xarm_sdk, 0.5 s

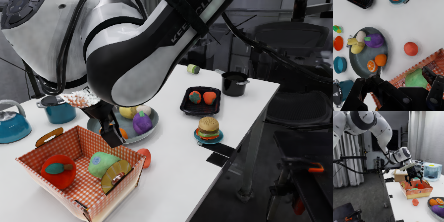R 651 -55 149, -7 -53 -85, -41 79 -46, 88. Camera 464 398 458, 12 -86 -49, -99 -13 -3
arm.set_servo_cartesian([650.7, -55.0, 148.8, -151.4, -15.4, -161.1])
arm.set_gripper_position(849)

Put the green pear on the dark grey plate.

arm.set_servo_cartesian([686.0, -5.4, 135.2, -148.8, -17.3, -161.3])
arm.set_gripper_position(850)
